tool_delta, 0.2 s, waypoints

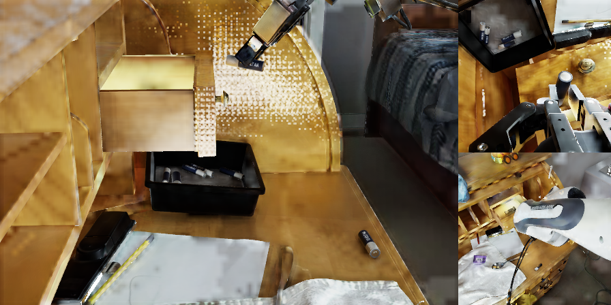R 26 152 733, -66 75 2, -22 -17 -96, 13. Camera 396, 0 37 93, 100 0 0

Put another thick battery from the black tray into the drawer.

R466529488496503484487
